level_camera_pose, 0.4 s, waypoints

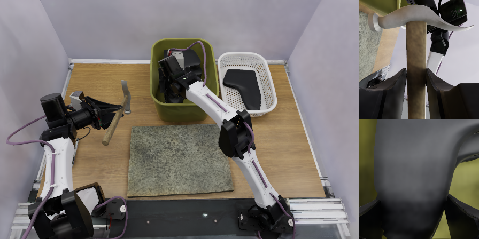R -3 824 682, -6 64 76, 100 -1 9, 77. L -191 682 452, 73 25 64, 4 -94 33, 28. Camera 940, 2 85 52, 100 -2 0
R499706420494564576600499509077 L452671363573525564504406533028

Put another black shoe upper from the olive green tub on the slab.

R499683420491549587600500510037 L452671363573525564504406533000
